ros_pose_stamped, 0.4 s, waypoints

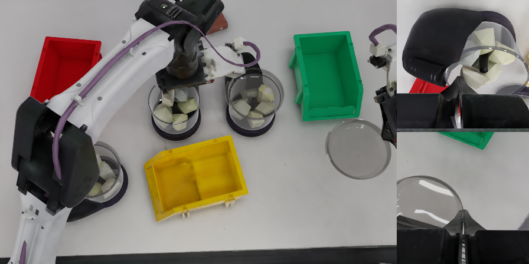R 266 -311 167, 39 16 -91, 41 -91 1, 3. L 392 68 100, 13 -8 -99, -98 -19 -11, 0. Camera -1 13 868, 36 0 -93, -1 -100 0
right_pose: {position: {x: 0.2664, y: -0.3113, z: 0.1665}, orientation: {x: -0.955, y: -0.205, z: -0.212, w: 0.040}}
right_gripper: {position: 0.0027}
left_pose: {position: {x: 0.3921, y: 0.0683, z: 0.0997}, orientation: {x: -0.766, y: 0.638, z: -0.075, w: 0.013}}
left_gripper: {position: 0.0000}

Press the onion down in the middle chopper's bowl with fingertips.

right_pose: {position: {x: 0.2664, y: -0.3112, z: 0.1666}, orientation: {x: -0.955, y: -0.204, z: -0.212, w: 0.041}}
right_gripper: {position: 0.0000}
left_pose: {position: {x: 0.3904, y: 0.0710, z: 0.1333}, orientation: {x: -0.769, y: 0.631, z: -0.106, w: 0.013}}
